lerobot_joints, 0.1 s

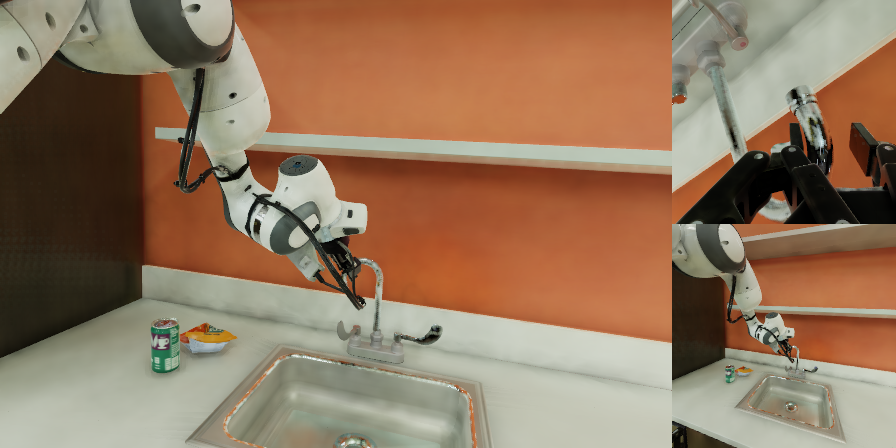R joints -6 38 -1 -104 21 186 9, 792 -136 202, 67 -12 -73, 51 79 34, 37. Camera -81 -359 459, 95 28 -16, 29 -96 6
{"j1.pos": -6.0, "j2.pos": 37.9, "j3.pos": -0.9, "j4.pos": -104.4, "j5.pos": 21.5, "j6.pos": 186.4, "j7.pos": 9.0, "grip.pos": 44}

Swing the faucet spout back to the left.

{"j1.pos": -6.5, "j2.pos": 38.0, "j3.pos": -0.9, "j4.pos": -104.2, "j5.pos": 22.2, "j6.pos": 186.0, "j7.pos": 9.3, "grip.pos": 44}
